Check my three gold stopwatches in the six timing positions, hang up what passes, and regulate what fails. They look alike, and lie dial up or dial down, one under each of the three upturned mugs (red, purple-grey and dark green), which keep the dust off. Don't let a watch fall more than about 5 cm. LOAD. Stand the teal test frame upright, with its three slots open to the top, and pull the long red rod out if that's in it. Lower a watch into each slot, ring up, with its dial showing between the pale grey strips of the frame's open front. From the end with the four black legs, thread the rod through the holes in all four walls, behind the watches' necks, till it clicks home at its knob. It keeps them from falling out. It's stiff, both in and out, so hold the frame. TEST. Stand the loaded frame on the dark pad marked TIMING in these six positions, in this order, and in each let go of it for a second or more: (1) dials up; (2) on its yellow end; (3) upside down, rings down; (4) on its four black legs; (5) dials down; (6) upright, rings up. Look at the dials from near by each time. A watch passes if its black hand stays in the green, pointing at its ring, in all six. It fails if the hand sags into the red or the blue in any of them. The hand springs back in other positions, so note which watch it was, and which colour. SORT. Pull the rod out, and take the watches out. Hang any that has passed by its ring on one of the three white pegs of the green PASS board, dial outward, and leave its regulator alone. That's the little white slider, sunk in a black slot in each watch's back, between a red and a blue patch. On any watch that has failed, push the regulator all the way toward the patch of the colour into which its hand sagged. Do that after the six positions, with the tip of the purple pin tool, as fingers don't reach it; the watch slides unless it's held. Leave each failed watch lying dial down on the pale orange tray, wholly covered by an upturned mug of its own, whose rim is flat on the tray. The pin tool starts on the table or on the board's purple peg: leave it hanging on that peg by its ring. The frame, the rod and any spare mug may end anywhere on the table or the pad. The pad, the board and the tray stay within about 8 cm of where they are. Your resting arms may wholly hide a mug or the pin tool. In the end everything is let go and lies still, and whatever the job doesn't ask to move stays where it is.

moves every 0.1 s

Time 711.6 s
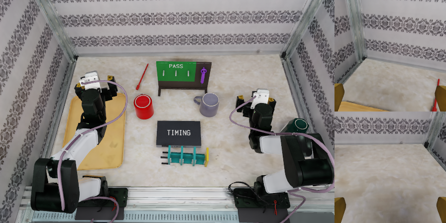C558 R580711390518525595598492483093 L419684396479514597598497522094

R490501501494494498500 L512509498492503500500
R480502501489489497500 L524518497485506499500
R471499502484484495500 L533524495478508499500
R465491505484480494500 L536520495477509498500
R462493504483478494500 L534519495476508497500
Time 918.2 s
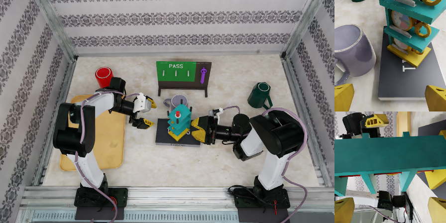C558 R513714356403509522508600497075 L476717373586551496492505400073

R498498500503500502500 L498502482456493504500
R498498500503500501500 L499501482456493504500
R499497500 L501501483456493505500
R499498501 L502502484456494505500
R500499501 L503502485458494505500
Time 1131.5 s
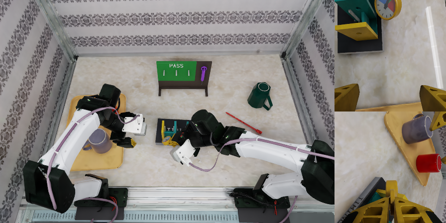C558 R493707337420558514453425546003 L461703345549587500483510402062

R481482486527478523497 L531489490498528494500
R482482488525480522497 L527490490497525494500
R483483490523483521497 L523491491497521494500
R485481493519487517497 L517492492497515495500
R488479495515491514497 L515492492496512495500
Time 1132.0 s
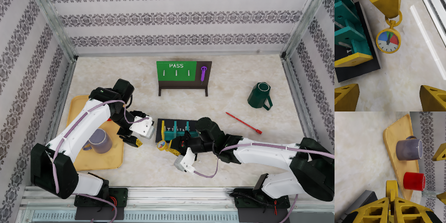C558 R490710333412547508457414526003 L469702343548587489459511409062

R490476497512493512497 L515492492496511495500
R492479496510495511497 L516492493496512495500
R494483496508495509497 L516493492495512495500
R495484497508496508497 L516493493495512495500
R496486497507497507497 L515494492495511495500
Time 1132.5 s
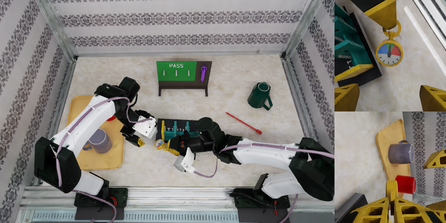C558 R488707332409541506461410519003 L472701343547587483448511415062

R496487499505498506497 L512494493495508496500
R497489500504499505497 L509494493495505496500
R498490501503500504497 L508494494495503496500
R500494501 L507495494495503496500
R501496500 L507495494495503496500
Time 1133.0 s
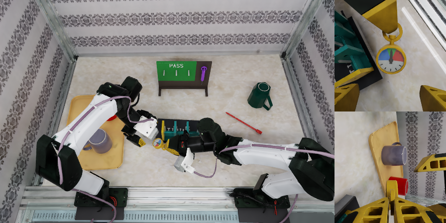C558 R487704332407536506465407514003 L473701342546586481445511417062

R501498500 L507495495495503496500
L507496495496502497500
L505498496497501498500
L502499497
hold
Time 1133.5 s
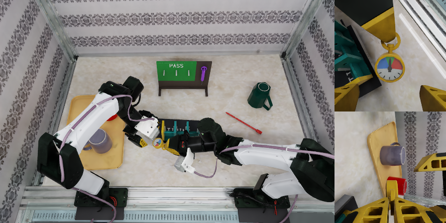C558 R487704332407536507466407514003 L475699340549584476444510418062

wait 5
L502502501501499499500
L504505500502498498500
L505507500503497497500
L506509499504497497500
L508511497503497497500
